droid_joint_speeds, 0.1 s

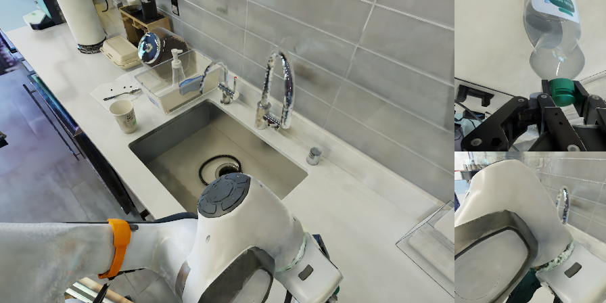R joints -40 -24 -21 -149 -50 155 58, 253 -459 216, 11 -58 -81, 98 18 0, 29. Camera 71 -327 762, 58 24 -77, 39 -92 0

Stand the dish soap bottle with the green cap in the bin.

[0.17, -0.28, 0.09, 0.11, 0.29, -0.43, -0.24, 1.00]
